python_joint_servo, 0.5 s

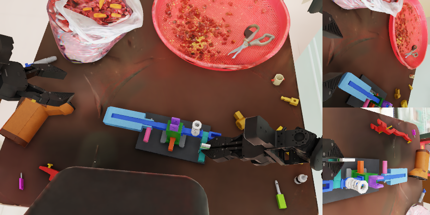R joints -46 -91 73 -132 -46 13 35, 311 -153 108, 9 71 -70, 99 -12 0, 5. L joints -93 90 -101 -117 61 24 -35, 440 250 178, 37 -64 -67, -87 -50 0, 68. Camera 73 -45 819, 45 4 -89, 9 -100 0
right.servo_j([-0.801, -1.580, 1.278, -2.311, -0.801, 0.229, 0.603])
right.gripper.move(0.005)
left.servo_j([-1.632, 1.578, -1.771, -2.039, 1.070, 0.419, -0.617])
left.gripper.move(0.068)

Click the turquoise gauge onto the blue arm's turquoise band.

right.servo_j([-0.805, -1.573, 1.275, -2.303, -0.800, 0.230, 0.600])
right.gripper.move(0.000)
left.gripper.move(0.069)
